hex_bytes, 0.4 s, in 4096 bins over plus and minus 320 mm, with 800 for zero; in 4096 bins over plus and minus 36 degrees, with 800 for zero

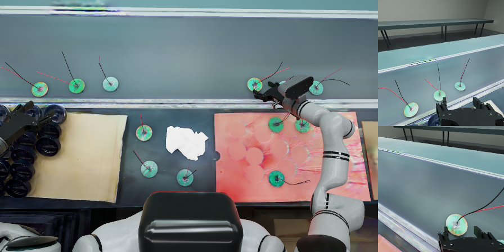R 307 822 322, -33 72 61, 87 -1 49, 63. L -419 670 188, 32 57 76, 92 -1 -38, 64. Camera 863, 3 98 21, 100 -3 0

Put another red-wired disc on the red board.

7E17FD85C800800800002800800800800800800000
